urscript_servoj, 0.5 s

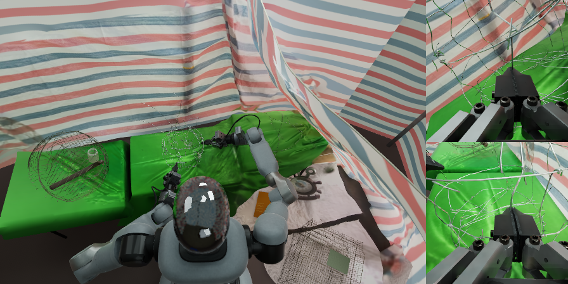R joints -15 66 -8 53 23 5 -74, 595 5 170, 6 95 -31, 100 -3 9, 3. L joints 67 -44 15 -117 -6 11 -39, 478 147 148, 98 -17 -11, -20 -86 -47, 1. Camera -160 -10 1351, 54 -3 -84, -3 -100 2
servoj([-0.2619, 1.1516, -0.1474, 0.9318, 0.4040, 0.0936, -1.2955]) # right
rq_move(248) # right
servoj([1.1702, -0.7622, 0.2563, -2.0382, -0.1041, 0.1841, -0.6800]) # left
rq_move(252) # left

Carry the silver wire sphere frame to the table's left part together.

servoj([-0.1123, 1.2569, -0.2801, 0.6387, 0.4616, 0.2420, -1.3870]) # right
rq_move(255) # right
servoj([1.1805, -0.8565, 0.2752, -1.9859, -0.0630, 0.2234, -0.7680]) # left
rq_move(255) # left
